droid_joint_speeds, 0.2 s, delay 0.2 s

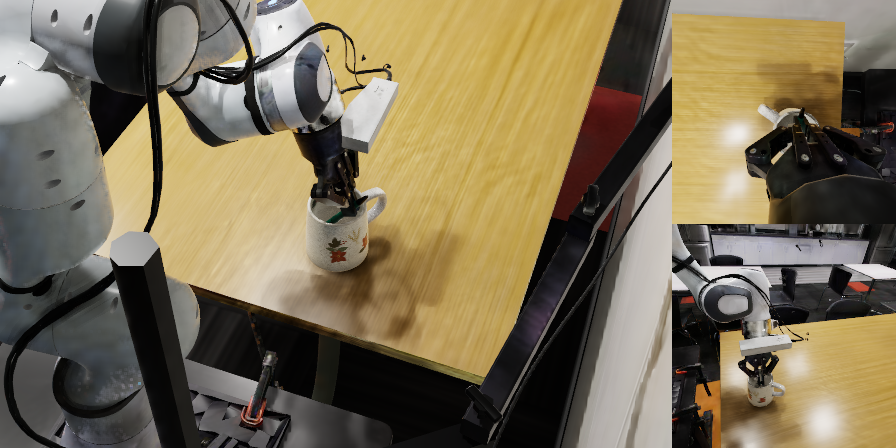R joints 5 3 -18 -146 -34 147 -76, 440 -150 112, -1 -32 -95, -100 1 0, 10. Camera -474 -453 1120, 64 23 -74, 33 -94 0

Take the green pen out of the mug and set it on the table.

[0.02, 0.22, -0.14, 0.47, 0.95, -0.15, -0.75, 1.00]
